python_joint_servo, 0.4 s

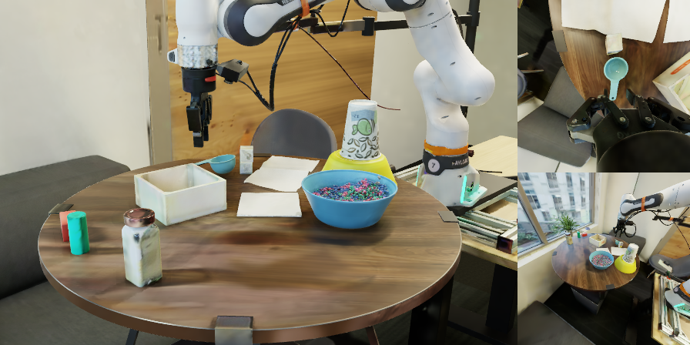R joints -20 27 0 -82 -1 110 30, 658 -234 79, -1 0 -100, 76 65 -1, 48. Camera 1388 808 431, -62 -71 -32, -75 66 0
arm.servo_j([-0.342, 0.479, 0.003, -1.434, -0.018, 1.927, 0.517])
arm.gripper.move(0.048)

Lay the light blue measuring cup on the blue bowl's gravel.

arm.servo_j([-0.341, 0.506, 0.003, -1.479, -0.019, 2.000, 0.521])
arm.gripper.move(0.047)
